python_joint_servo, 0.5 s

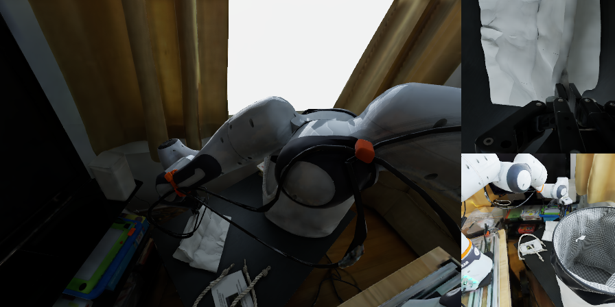R joints 33 81 1 -54 -7 124 73, 581 363 126, -13 -17 -98, 58 79 -22, 9. Camera 102 417 794, 74 -31 -60, -35 -94 6
arm.servo_j([0.574, 1.419, 0.023, -0.951, -0.127, 2.168, 1.278])
arm.gripper.move(0.009)

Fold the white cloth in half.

arm.servo_j([0.534, 1.068, 0.054, -1.446, -0.117, 2.481, 1.265])
arm.gripper.move(0.071)
